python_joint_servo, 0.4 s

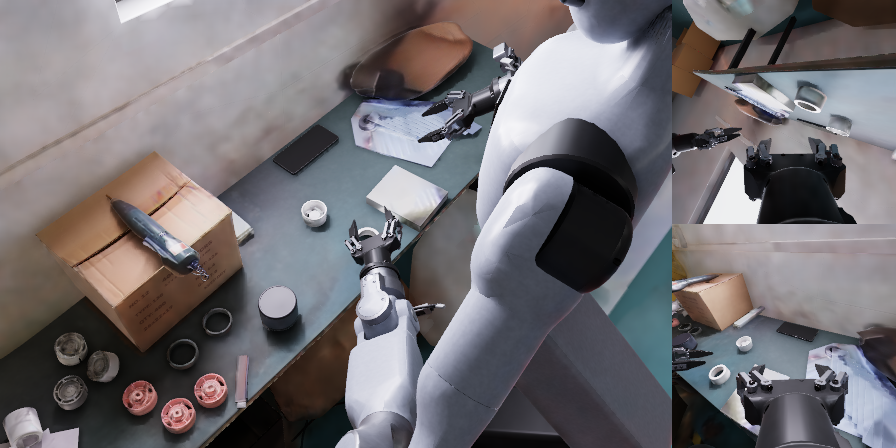R joints -117 73 71 135 24 -32 -37, 297 -334 189, 79 20 -58, 24 -97 -1, 90. L joints 42 -43 50 -107 122 17 -1, 321 -105 125, 46 -87 -17, 75 48 -45, 67. Camera 36 691 1018, 28 -62 -74, -91 -41 0
right.servo_j([-2.038, 1.276, 1.235, 2.357, 0.417, -0.561, -0.643])
right.gripper.move(0.090)
left.servo_j([0.728, -0.752, 0.868, -1.870, 2.132, 0.300, -0.020])
left.gripper.move(0.067)

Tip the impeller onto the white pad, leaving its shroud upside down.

left.servo_j([0.870, -0.780, 0.698, -1.869, 1.304, 0.109, -0.225])
left.gripper.move(0.068)
